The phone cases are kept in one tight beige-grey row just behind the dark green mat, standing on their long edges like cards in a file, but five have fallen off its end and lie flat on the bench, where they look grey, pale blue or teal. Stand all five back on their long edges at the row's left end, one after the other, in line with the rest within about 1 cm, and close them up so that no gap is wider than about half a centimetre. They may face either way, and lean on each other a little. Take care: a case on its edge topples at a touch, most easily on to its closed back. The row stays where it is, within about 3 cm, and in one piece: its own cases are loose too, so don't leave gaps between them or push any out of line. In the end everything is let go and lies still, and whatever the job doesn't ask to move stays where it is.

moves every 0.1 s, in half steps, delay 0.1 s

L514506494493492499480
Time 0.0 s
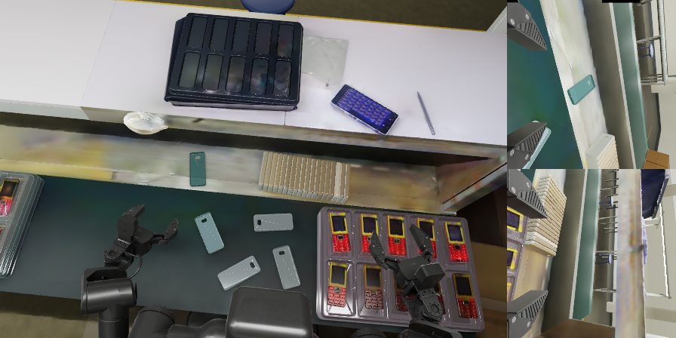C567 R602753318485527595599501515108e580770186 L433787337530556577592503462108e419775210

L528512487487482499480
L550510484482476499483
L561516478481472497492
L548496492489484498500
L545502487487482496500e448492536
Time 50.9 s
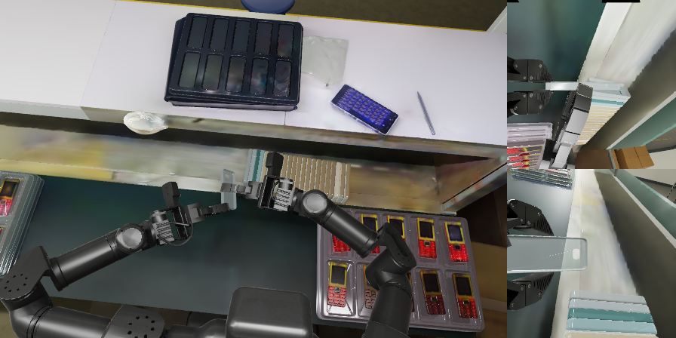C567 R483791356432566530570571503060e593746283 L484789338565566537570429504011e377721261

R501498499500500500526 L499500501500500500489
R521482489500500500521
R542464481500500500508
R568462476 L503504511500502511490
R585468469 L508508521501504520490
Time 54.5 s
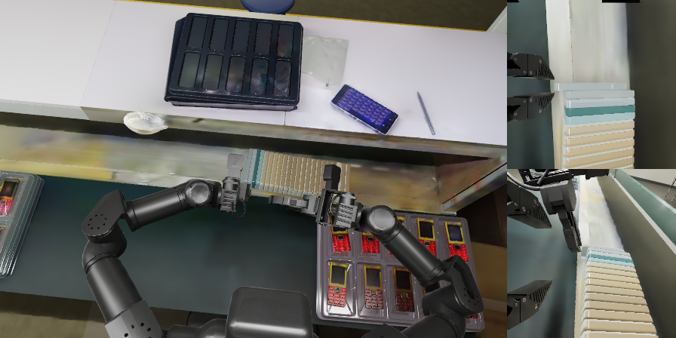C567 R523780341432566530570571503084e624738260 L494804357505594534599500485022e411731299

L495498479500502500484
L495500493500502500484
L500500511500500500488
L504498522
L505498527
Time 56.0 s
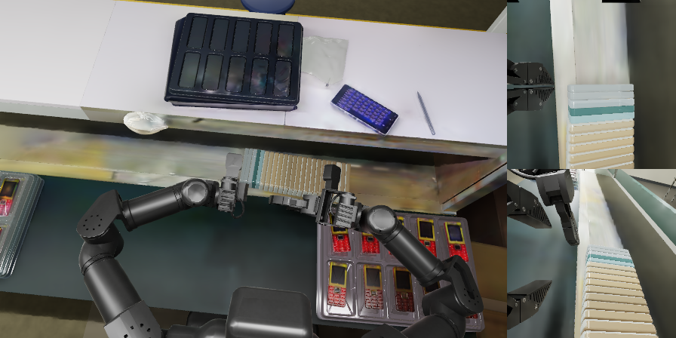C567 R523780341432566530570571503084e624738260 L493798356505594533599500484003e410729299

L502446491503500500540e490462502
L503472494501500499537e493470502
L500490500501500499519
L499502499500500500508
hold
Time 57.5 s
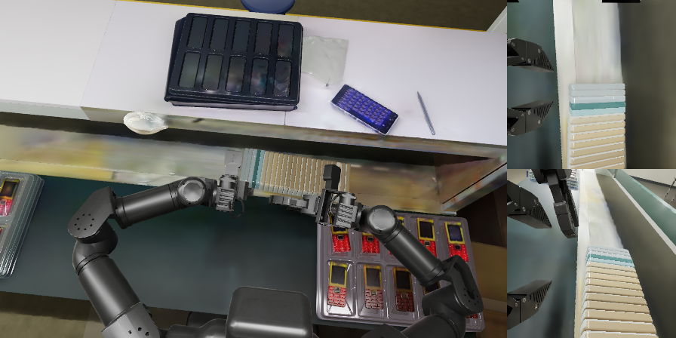C567 R523780341432566530570571503084e624738260 L493790354505594534599500485049e408723299

hold
hold
hold
hold
hold
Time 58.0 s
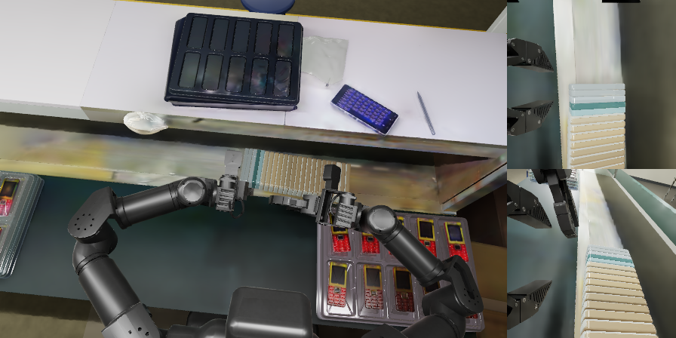C567 R523780341432566530570571503084e624738260 L493789354505594534599500485049e408723299

done
